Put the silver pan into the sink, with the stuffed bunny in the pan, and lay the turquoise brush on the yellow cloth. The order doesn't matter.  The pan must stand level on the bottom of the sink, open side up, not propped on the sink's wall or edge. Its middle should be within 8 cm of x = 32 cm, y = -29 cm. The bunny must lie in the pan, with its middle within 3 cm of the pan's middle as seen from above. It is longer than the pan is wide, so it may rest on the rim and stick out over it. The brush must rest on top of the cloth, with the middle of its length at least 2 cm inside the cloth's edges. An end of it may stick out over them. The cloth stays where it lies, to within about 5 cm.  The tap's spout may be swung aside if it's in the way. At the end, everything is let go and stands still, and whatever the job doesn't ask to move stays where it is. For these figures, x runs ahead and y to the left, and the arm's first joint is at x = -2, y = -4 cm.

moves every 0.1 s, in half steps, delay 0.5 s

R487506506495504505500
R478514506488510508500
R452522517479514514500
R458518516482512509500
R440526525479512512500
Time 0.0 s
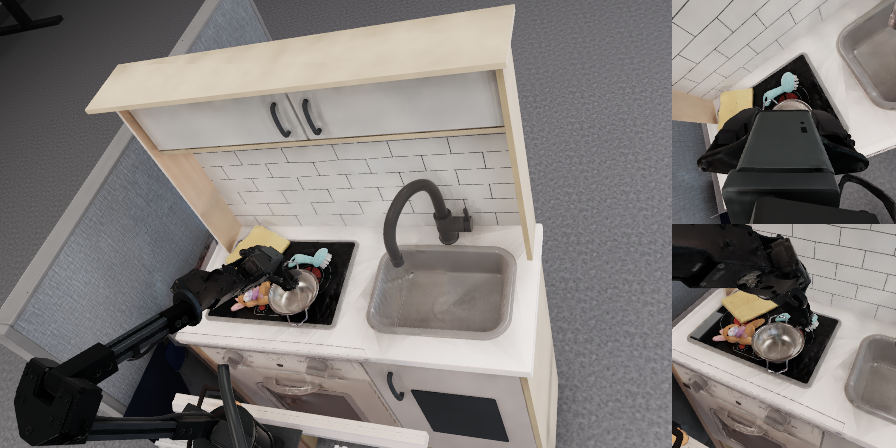C546 R414673397508575565430458557051

R418536533467532522500
R395546538457532524500
R397548535457528520500
R408548533458530516500
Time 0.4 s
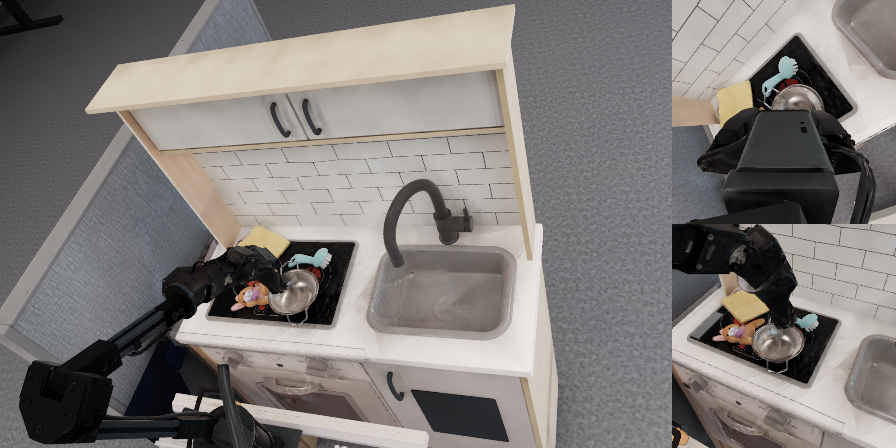C546 R405676400506584553445458572051

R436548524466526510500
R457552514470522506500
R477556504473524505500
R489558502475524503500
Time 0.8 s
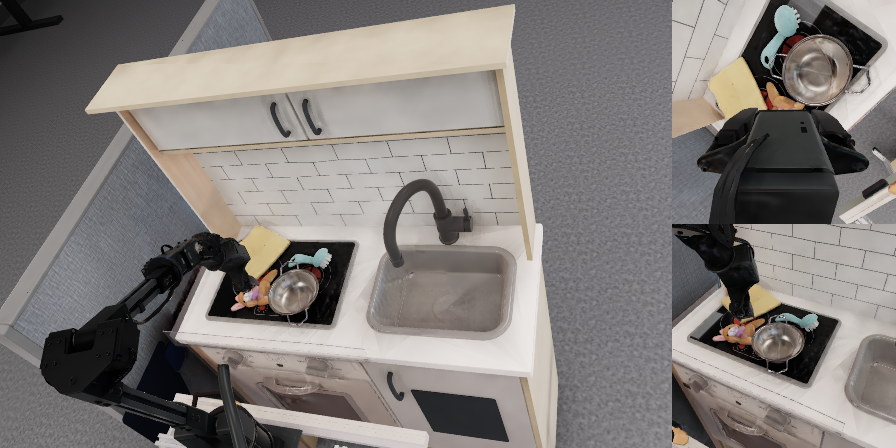C546 R388682406501595531472471591051

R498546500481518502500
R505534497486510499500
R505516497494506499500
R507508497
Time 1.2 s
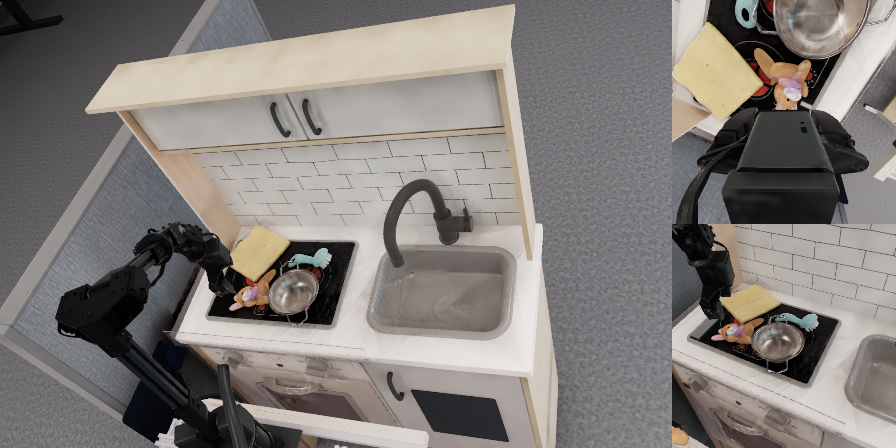C546 R377691410498600510491490599051

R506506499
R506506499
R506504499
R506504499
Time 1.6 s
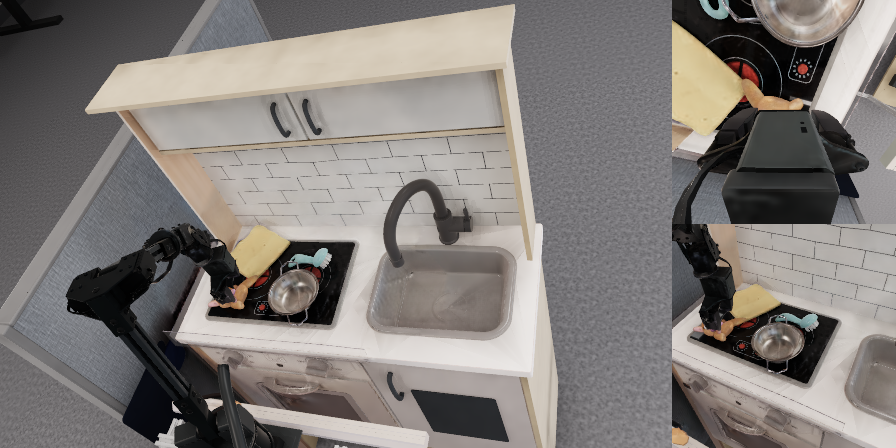C546 R376697410497600500499500600051

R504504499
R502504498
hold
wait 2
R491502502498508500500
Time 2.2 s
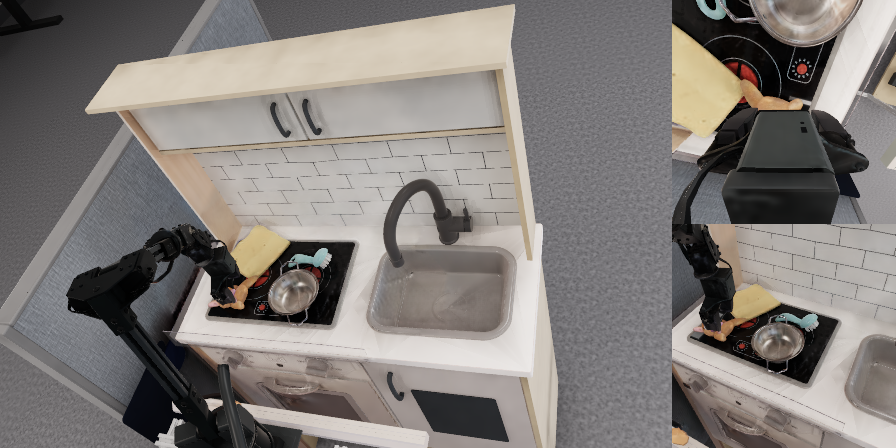C546 R376697410497600500500500600051

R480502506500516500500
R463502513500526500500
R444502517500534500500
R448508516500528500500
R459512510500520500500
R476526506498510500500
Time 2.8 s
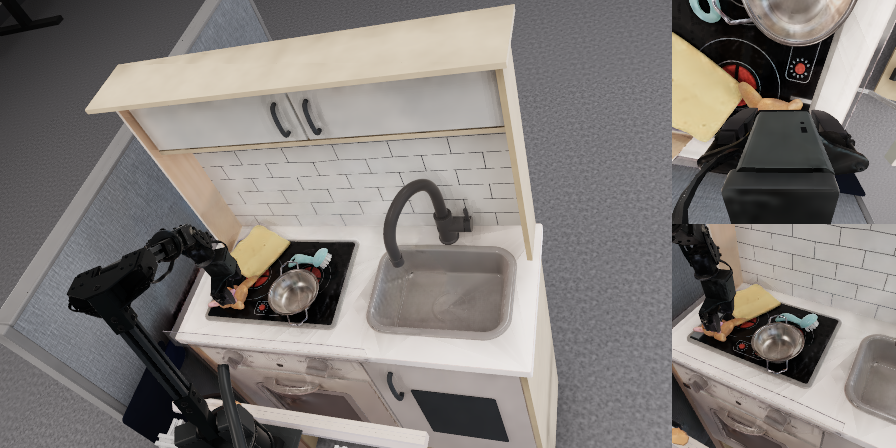C546 R376698410497600500508501600051

R485542501
R492542500
R494536499
R496524499
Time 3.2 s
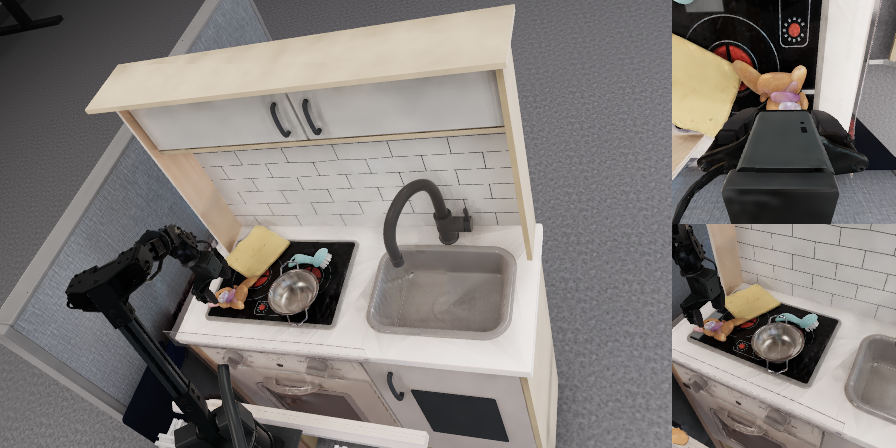C546 R366700413497600500532501595051

R496516499
R496510499500498500460
R496504499500498500460
R496502499502498500464
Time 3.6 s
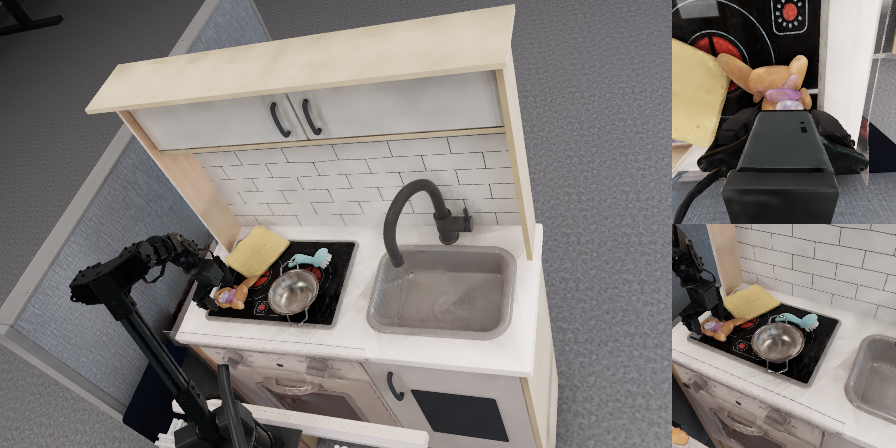C546 R365706414497600500533501594051

R496502499502498500472
R496500497500500500472
R496502497500500500472
R496502497
